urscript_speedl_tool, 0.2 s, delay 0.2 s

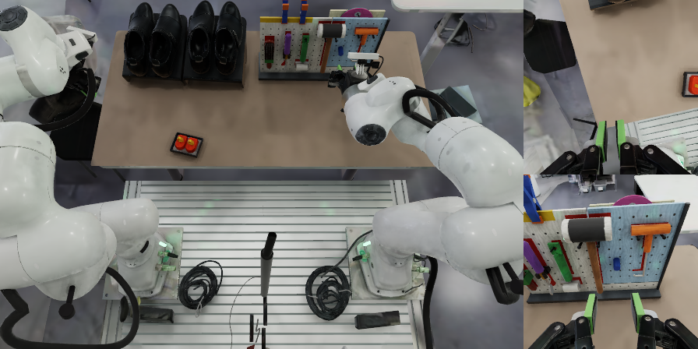R 263 937 740, 0 43 90, 100 2 -1, 38. L -495 913 643, 2 98 18, 99 1 -17, 10. Camera 1175, 0 92 39, 100 0 0

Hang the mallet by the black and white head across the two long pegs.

halt
